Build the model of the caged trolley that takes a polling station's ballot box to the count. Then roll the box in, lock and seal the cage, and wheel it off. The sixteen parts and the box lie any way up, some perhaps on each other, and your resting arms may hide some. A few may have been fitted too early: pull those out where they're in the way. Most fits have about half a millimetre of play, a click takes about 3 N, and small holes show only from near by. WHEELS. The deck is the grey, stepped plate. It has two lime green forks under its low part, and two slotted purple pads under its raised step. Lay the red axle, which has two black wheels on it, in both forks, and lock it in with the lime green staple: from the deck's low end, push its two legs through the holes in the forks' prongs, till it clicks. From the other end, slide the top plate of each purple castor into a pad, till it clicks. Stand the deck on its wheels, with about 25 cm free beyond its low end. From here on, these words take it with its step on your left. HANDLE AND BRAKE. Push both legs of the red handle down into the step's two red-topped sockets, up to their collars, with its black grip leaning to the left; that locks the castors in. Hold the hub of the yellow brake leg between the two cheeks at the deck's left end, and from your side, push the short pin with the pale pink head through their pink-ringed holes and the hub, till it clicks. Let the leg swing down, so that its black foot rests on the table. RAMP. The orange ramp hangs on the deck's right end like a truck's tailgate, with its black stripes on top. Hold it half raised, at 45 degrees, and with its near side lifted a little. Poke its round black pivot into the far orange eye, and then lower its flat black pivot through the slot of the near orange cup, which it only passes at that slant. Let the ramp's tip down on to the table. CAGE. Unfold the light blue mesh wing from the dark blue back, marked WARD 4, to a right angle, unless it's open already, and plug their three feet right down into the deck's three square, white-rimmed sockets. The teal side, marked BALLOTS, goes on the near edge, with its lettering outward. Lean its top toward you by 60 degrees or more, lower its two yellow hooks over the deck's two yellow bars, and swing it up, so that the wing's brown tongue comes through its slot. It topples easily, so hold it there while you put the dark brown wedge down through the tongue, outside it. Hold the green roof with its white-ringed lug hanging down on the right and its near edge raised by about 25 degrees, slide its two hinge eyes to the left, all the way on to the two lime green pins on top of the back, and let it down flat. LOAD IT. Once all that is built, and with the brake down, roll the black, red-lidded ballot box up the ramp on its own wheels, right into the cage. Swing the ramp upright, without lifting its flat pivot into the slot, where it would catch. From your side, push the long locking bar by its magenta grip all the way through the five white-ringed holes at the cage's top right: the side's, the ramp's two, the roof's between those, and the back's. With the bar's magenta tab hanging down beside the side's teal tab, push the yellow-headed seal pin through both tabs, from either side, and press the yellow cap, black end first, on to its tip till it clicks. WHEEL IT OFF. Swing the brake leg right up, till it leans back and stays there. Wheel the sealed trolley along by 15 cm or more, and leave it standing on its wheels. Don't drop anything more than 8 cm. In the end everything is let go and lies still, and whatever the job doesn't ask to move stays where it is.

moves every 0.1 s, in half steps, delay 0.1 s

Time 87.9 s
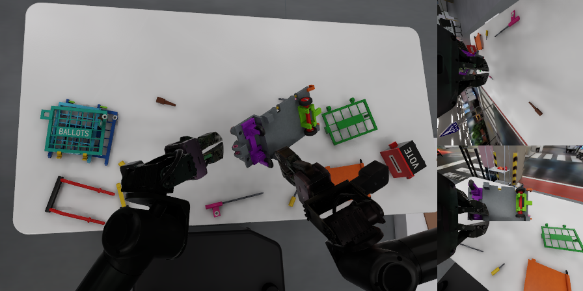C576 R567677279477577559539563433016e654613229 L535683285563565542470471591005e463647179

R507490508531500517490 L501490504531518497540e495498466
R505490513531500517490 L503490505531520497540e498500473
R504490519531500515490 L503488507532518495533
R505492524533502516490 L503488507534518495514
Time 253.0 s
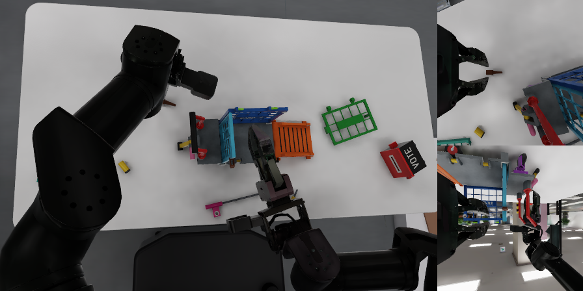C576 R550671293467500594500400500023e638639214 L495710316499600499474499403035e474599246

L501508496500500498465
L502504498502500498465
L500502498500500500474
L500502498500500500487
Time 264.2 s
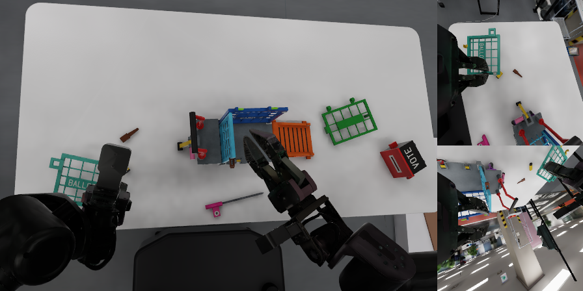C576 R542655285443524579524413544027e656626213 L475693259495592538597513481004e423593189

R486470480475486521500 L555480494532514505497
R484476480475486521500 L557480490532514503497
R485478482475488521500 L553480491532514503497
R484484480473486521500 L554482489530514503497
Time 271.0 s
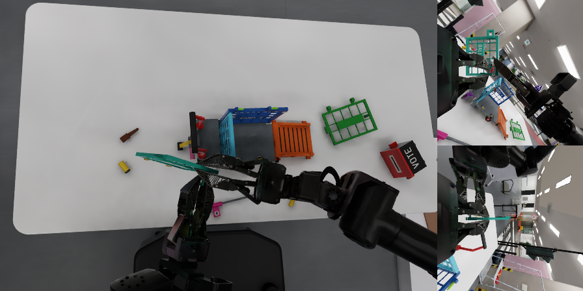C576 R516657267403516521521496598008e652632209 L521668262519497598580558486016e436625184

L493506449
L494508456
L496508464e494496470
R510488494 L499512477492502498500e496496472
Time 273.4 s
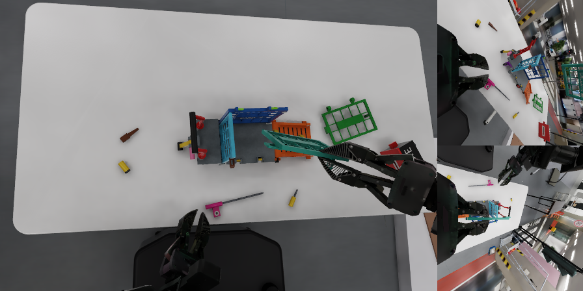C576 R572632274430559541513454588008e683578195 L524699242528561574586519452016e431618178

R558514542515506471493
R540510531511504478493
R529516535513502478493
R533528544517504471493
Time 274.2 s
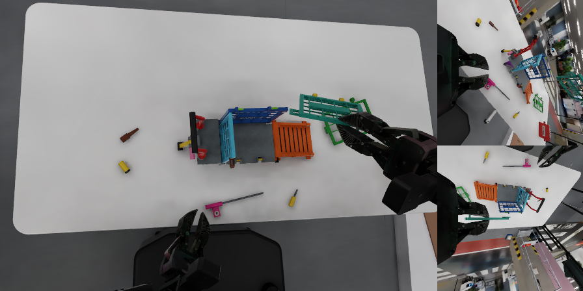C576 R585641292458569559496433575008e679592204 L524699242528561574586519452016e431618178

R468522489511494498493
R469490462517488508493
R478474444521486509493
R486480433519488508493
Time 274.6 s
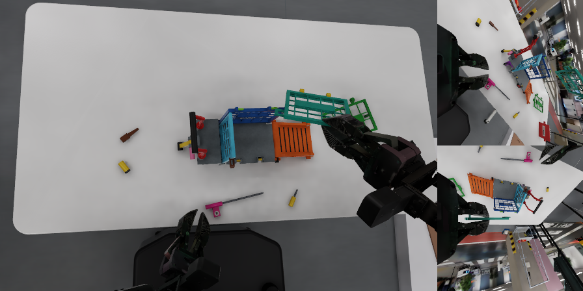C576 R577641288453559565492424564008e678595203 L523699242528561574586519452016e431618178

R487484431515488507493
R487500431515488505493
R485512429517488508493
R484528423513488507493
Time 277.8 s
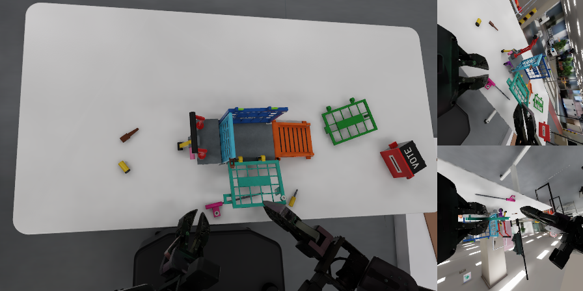C576 R561688250423515562498402521008e671620185 L523699242528561574586519452016e431618178

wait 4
R500506500
R500512502502500500493
R498514500
R498516500502498500493
R498512498
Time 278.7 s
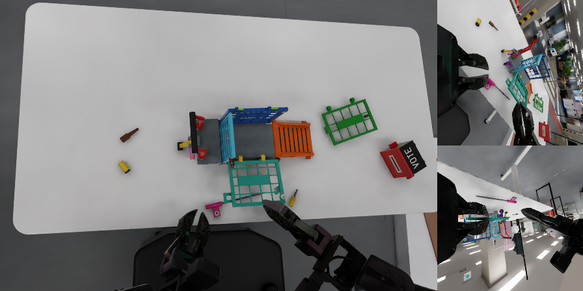C576 R562691250423514562498402520008e670622186 L523699242528561574586519452016e431618178

R500508498
R499510496
R497514495
R497516495
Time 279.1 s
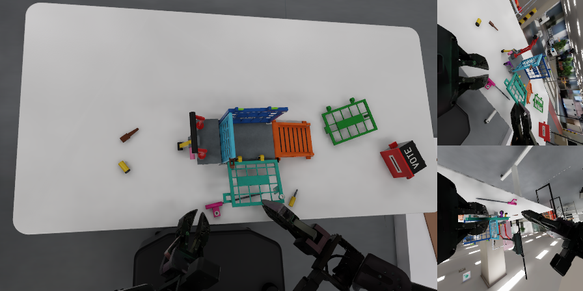C576 R562693251423514562498402519008e669623186 L523699242528561574586519452016e431618178

R499516494
R499514494
R501514494
R501512494
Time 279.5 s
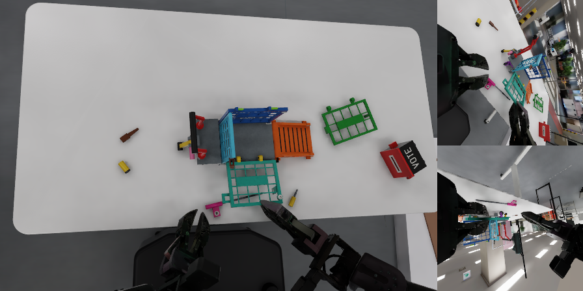C576 R561694250423512562499402519008e668624186 L523699242528561574586519452016e431618178

R501510496
R501510496
R501510496
R503510495
R503508497
R501506496
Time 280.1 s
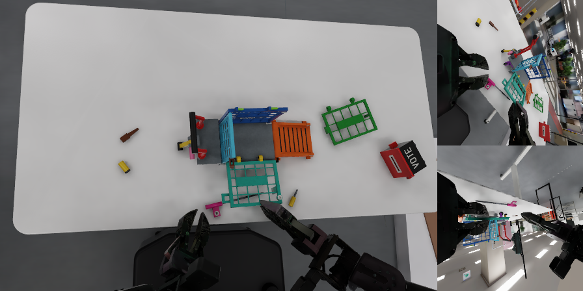C576 R561694250423513562499402519008e667624186 L523699242528561574586519452016e431618178

R501504496
hold
hold
hold
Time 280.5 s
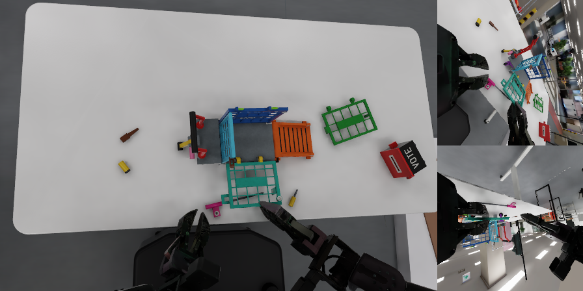C576 R561695250423514562498402520008e667624186 L523699242528561574586519452016e431618178

R502500500
R500500498
R500500502
R497498505
R497496503
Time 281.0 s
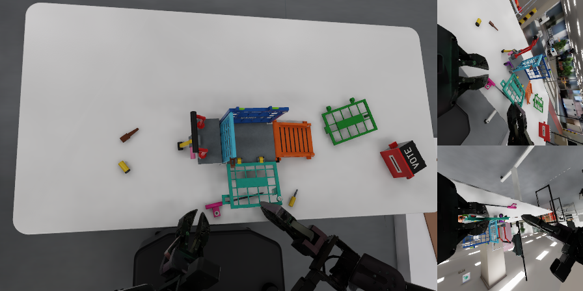C576 R562696249423514562498402520008e667624186 L523699242528561574586519452016e431618179

R498496502
R498496502
R498496502
R498496502
R498496502
R498496502
R498496502
R498496502
R498496502
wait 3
R498500500 L488500510498504500500
R500502500 L475502519496506499500
L455500537498506500500
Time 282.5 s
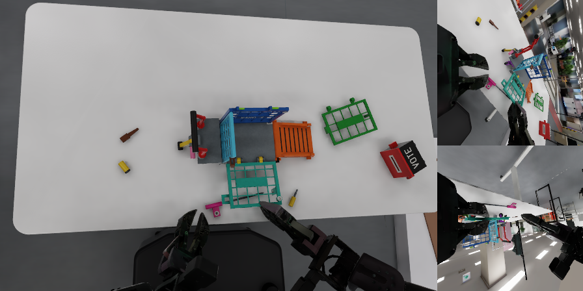C576 R561696250423513562499402520008e667625186 L521700243530562572585517450016e429615179

L445502545496508499500
L448502542498506500500
L447500544498508500519
L445504543494510499519
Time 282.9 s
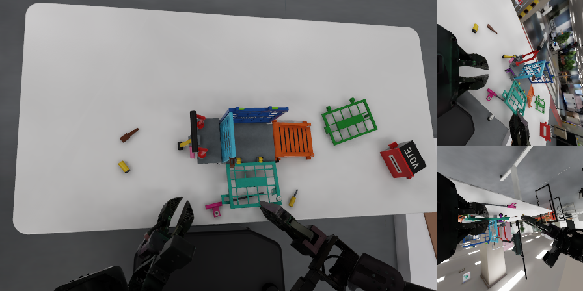C576 R562696250423513562499402520008e667625186 L513701250536564567582513444020e425606180

L435500551496508501515
L440500550498508500506
L438502550496508499500
L436502549496508501500
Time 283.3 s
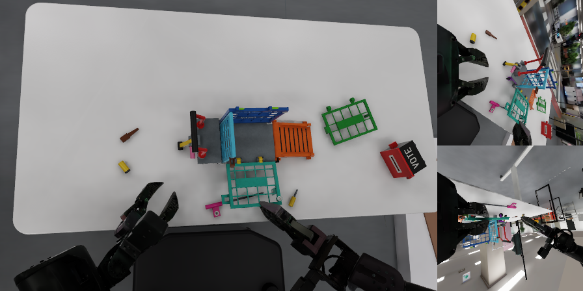C576 R562696250423513562499402520008e667625186 L501702258542567562577509437035e423599181

L437500552498508500500
L438502550496510499500
L438504548496508501500
L437500552496508499500
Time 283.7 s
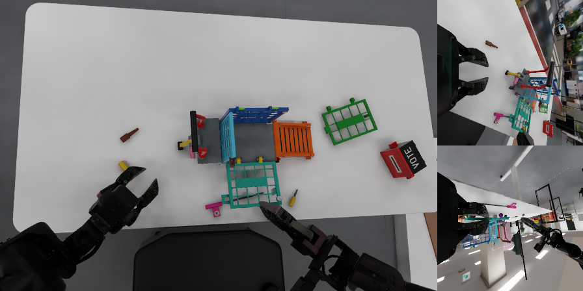C576 R562696250423513562499402520008e667625186 L490702267547568556573506432035e422597182

L438502550494508499500
L439502552496508499500
L449500546498508500500
L457502538498506500500
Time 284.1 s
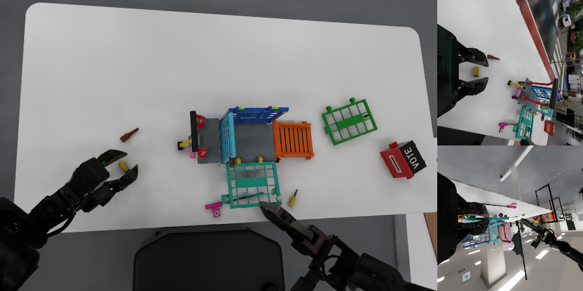C576 R562696250423513562499402520008e667625186 L480703274551570550568502427035e423597184

L466500531
L474500525498504500500
L482500518
L486500515
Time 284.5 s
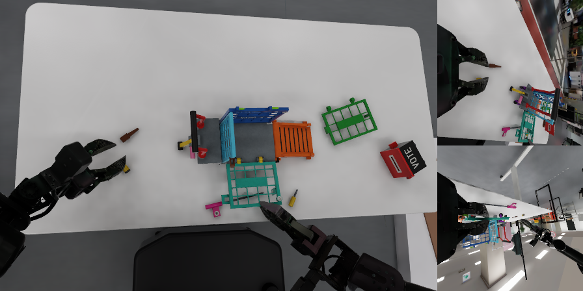C576 R562696250423514562499402520008e667625186 L472703280553571547566501425035e424599186

L492502510500502500500
L493500511
L491500512500502498500
L491500512
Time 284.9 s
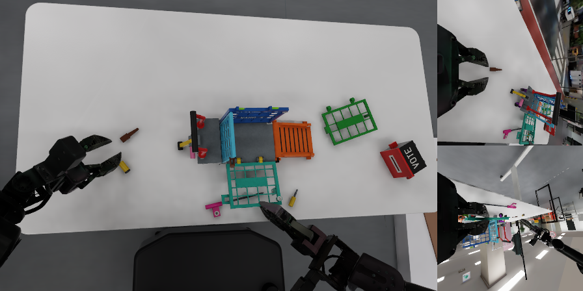C576 R562696250423514562499402520008e667625186 L470704282554571546565500424035e424600187

L489502512498502500500
L494500509
L496498507
hold
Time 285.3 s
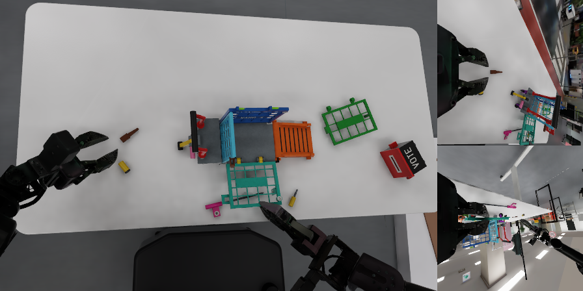C576 R562696250423514562499402520008e667625186 L468704283554571545564499423035e425601188

hold
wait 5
L505504503
L509508506
L516514512
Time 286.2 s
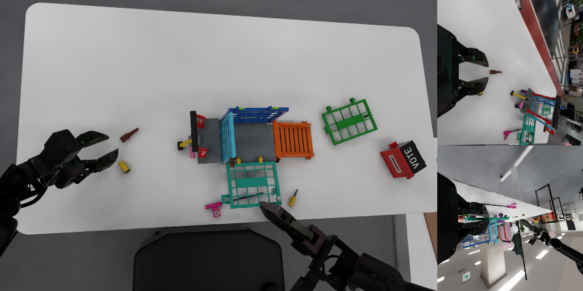C576 R562696250423514562499402520008e667625186 L470704284555571545564499423035e425603189

L515518514
L512514511
L508514508
L508514508
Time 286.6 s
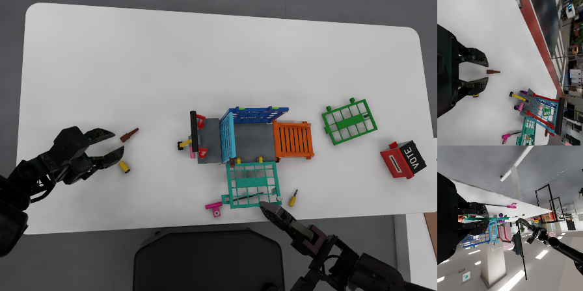C576 R562696250423514562499402520008e667625186 L472707286555571545564500423035e427606191

L509514506
L507512506
L505510503
L505510503
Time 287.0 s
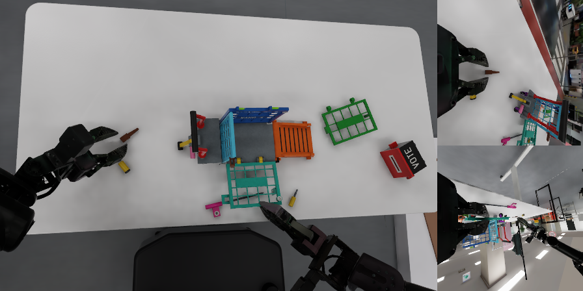C576 R562696250423514562499402520008e667625186 L474709288555571545564499423035e428608192

L505512503
L506510501
L502506498500500500466
L498502498500500500466
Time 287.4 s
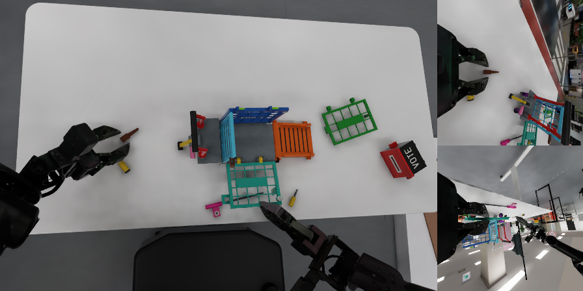C576 R562696250423514562499402520008e667625186 L475710288555571545564500423031e428609193

L500502498500500500474
L500502498498500502487
L500502498498500502487
L500502498500500500487
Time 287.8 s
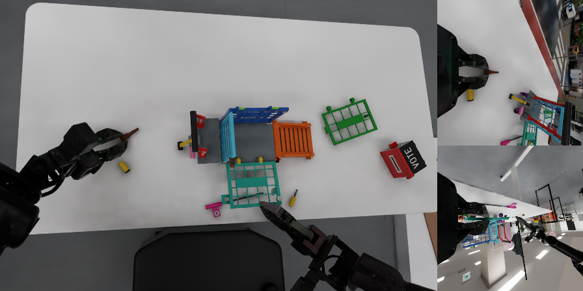C576 R562696250423514562499402520008e667625186 L475710288554571545564499423014e429609193

L499502496
L499504496
hold
hold
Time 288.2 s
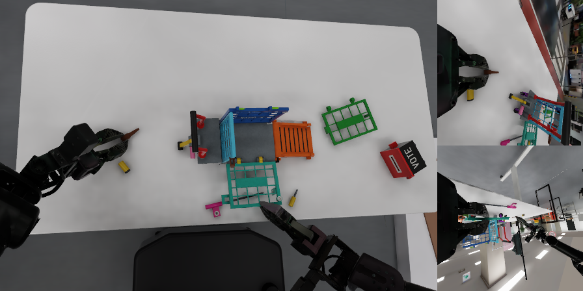C576 R562696250423514562499402520008e667625186 L475710288555571545564500423014e428608193

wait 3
L498492498
L498480498
L502456502498498500490
L506434510
L511416515497492495490
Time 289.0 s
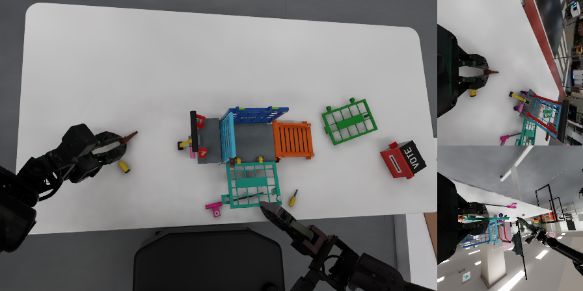C576 R562696250423514562499402520008e667625186 L475705286554572543565497424014e426604191

L516414510489486493490
L514438511495492495490
L520436513493488494490
L522432503481478492490
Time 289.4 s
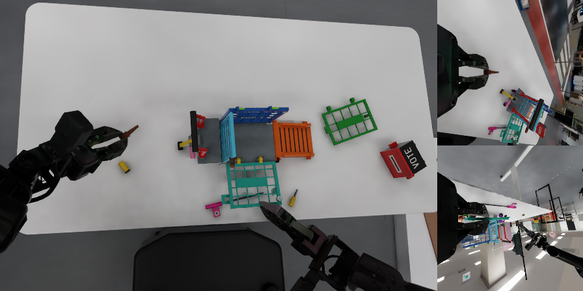C576 R562696250423514562498402520008e667625186 L477695285552575541572487432014e424597190

L522432513492486492490
R500494502494500499493 L522434513492486492490
R499488504488500499493 L526434502479478491490
R499486504492500500492 L522440513489486493490
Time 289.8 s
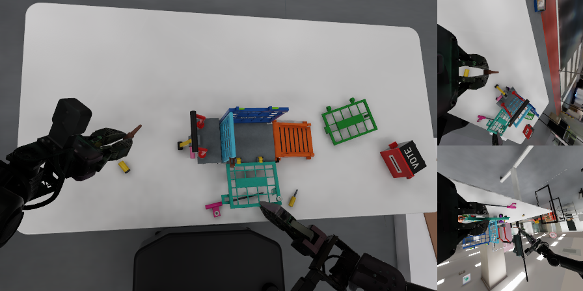C576 R562696250423517561498403524009e668623186 L481684283550578538580474446014e423594190

R498478508484500498492 L523440517491486494490
R497466512472500498492 L530440503482476490490
R498456516467498499492 L539426509480474487490
R498454520466498498492 L537432508480474489490
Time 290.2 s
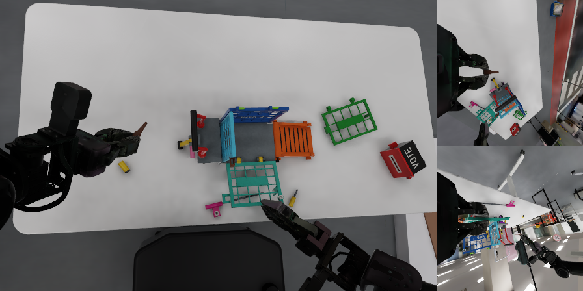C576 R562693251423528558497408539009e672618187 L485675283550579535585464461014e423592192

R497454524464500498492 L537438508480474489490
R496454526466500498492 L537440508478474489490
R497456530466500497492 L538446506478472489490e510516521
R497458534466500497492 L539450507478472489490
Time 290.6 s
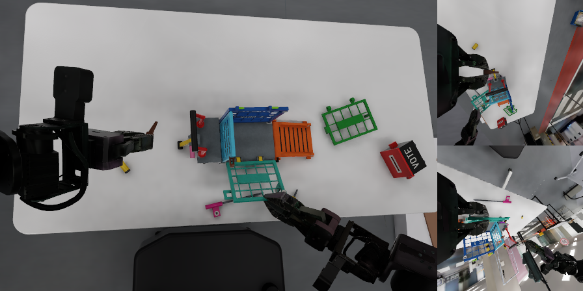C576 R561686254424545547495423564009e676610191 L493664282549582529587453486014e424593196

R498460538466500497492 L541460501478472489490
R499462541466500497492 L541464499476472488490
R501466543468500497492 L544466497476474488490
R498470545468500497492 L544470497476474488490
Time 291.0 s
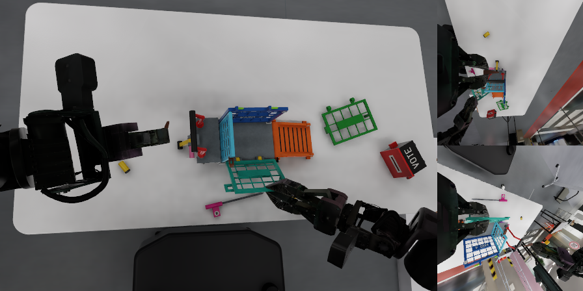C576 R560679259425559530493448585009e676607197 L502656280550583523582446516014e425596198

R497474549466502497492 L546472496476472488490
R499478551466502497492 L544474494476472488490
R499482549470502497492 L544478494476474488490
R501486549472502498492 L544482494476474488490
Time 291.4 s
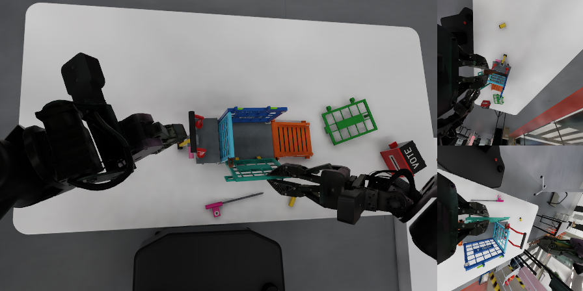C576 R560675265426566514492470595009e673609204 L509652279552583519573445540015e426597200

R503492544476502497492 L547486492476474488490
R501496539480502496492 L545488492475474490490
R501498531482502496492 L543492491474474490490e528576504
R502500529484504497492 L547488492474472486490
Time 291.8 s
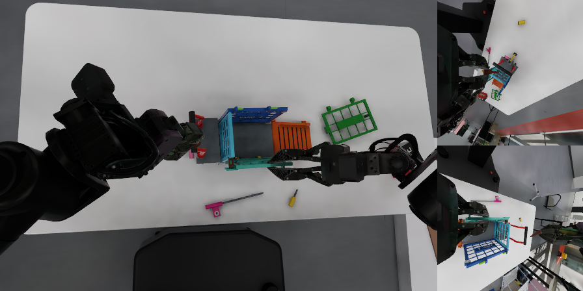C576 R559673272427569500491490599009e667613213 L518650277554583512559452565015e429603201

R502502527484502497492 L544490494475470484490
R501502525484502498492 L541492493474472486490
R500504518488502499492 L541494493474472486490
R499504512494500499492 L541496493474472486490
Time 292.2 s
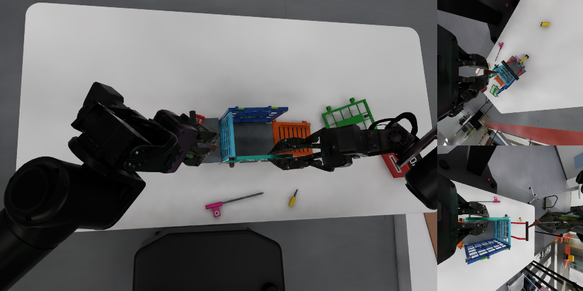C576 R559673276428569493492502600008e663614218 L526650275560580509539462584015e436617202

R501504506 L539498492474472488490
R500504502 L536500494474472488490e550558507
R500504500 L536502496474472488490e556562504
R500504500 L536504494474472486490
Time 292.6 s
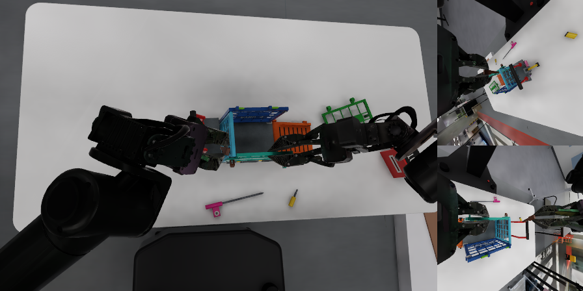C576 R559673277428569492492503600008e662615219 L532651274563577506521475595015e443625204

R500504500 L532504495474472486490
R500504500 L530506496474472488490
R498504500 L523512497478476489490e548540498
R498504498 L519514498483480492490e547540492
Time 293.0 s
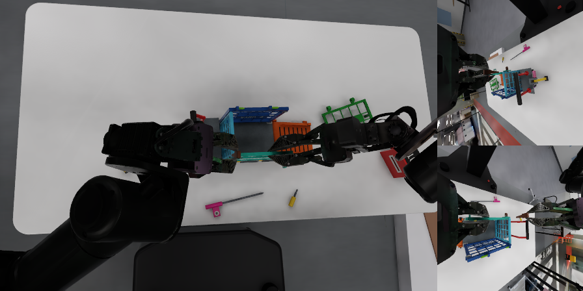C576 R559673277428569492492502600008e662615219 L538654272569573506498494600015e451633204

R500504498 L513510497489488493490
R500504498 L506508499495494497490
R500504498 L502510502
R500504498 L501512504
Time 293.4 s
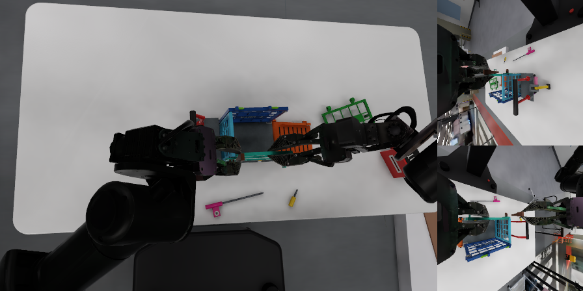C576 R559673277428569493492502600008e662615219 L540656271570571505493499600015e456637203

R500504498 L501512504498496498490
R500504498 L502514502
R500504498 L500512502
R500504498 L499506504
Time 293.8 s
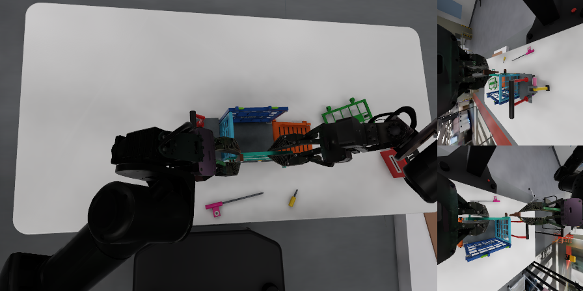C576 R559673277428569493492502600008e662615219 L540659271570571506492500600015e456638201

R500504498 L499500506
R500504498 L499498504
R500504498 L499496504
R500504498 L499496504
R500504498 L501496504
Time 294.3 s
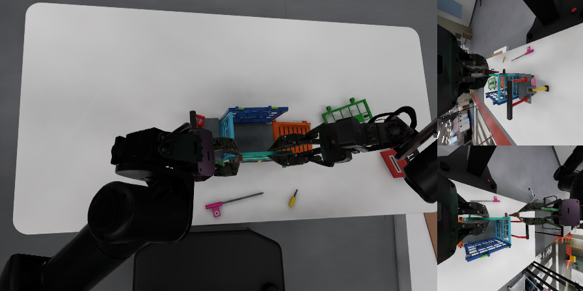C576 R559673277428569493492502600008e662615219 L540660272571571506491500600015e457639201

R500504498
R500504498
R500504498
R500504498
R500504498
R500504498
R500504498
R500504498
R500504498 L498506498
R500504498 L498510498
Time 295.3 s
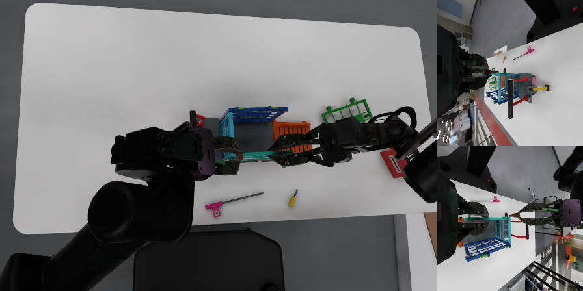C576 R559673277428569493492502600008e662615219 L540660272571570506491500600015e457639201

R500504498 L497514495
R500504498 L497516495
R500504498 L497518495
R500504498 L495518495
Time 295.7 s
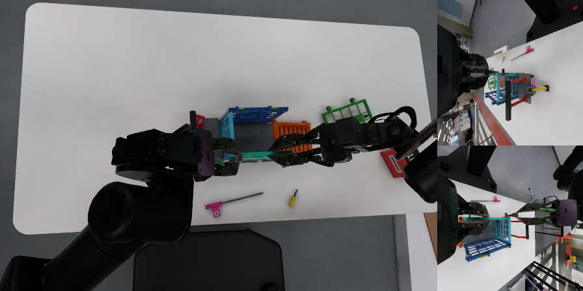C576 R559673277428569493492502600008e662615219 L540662272571570506491500600015e457639199

R500504498 L495516497
R500504498 L495510497e506508491
R500504498 L497504497e507506495
R500504498
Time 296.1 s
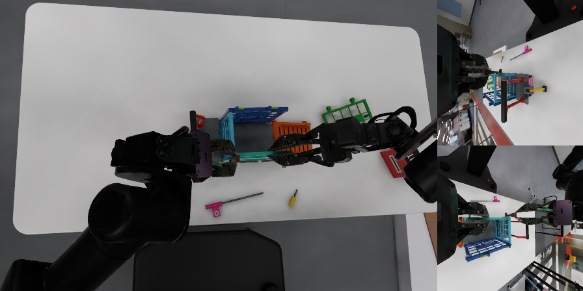C576 R559673277428569493492502600008e662615219 L539664271571571506491500600015e457640198

R500504498
R500504498
R500504498
R500504498
R500504498
R500504498
R500504498
R500504498
R500504498
R500504498
R500504498
R500504498 L500500500500502502490
R500504498
R500504498
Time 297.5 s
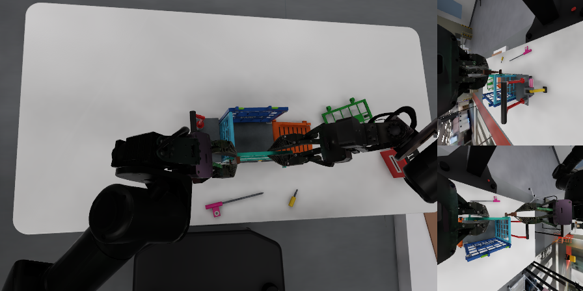C576 R559673277428569493492502600008e662615219 L540664271570571506492500600015e457640198

R500504498
R500504498
R500504498
R500504498
R500504498
R500504498
R500504498
R500504498
R500504498
R500504498
R500504498
R500504498
R500504498
R500504498
R500504498
R500504498
R500504498
R500504498
R500504498
R500504498
R500504498
R500504498
R500504498
R501504496
R501504496
R500504498
R500504498
R501504496 L498500500
R501504496
R500504498
R500504498
R500504498
R500504498
R501504496
R501504496
R500504498
R500504498
R501504496
R501504496
R500504498
R500504498
R503504497
R503504497 L500504500
R500504498 L500508500
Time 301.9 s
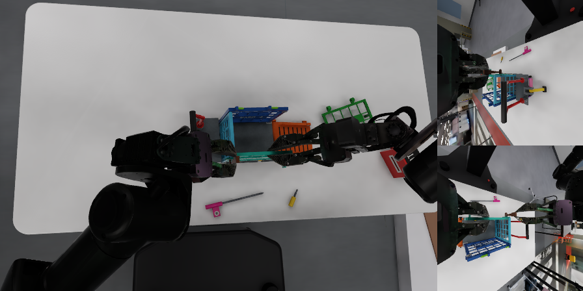C576 R559673277428569493492502600008e662615219 L539664271570571505492500600015e457640198

R500504498 L500512500
R501504496 L500512502
R503504497 L500508502
R500504498
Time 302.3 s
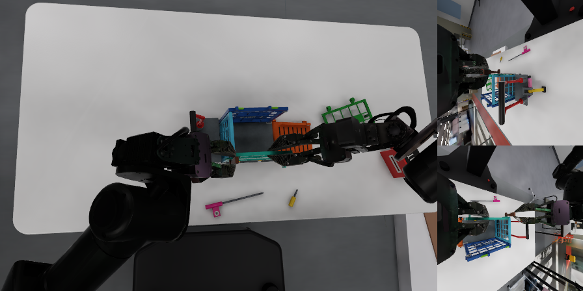C576 R559673277428569493492502600008e662615219 L539666271570571505492500600015e457640197

R500504498
R503504497
R503504497
R501504496
R501504496
R501504496
R501504496
R501504496
R503504497
R503504497
R501504496
R501504496 L500506500
R503504497 L500512500
R503504497 L500510498
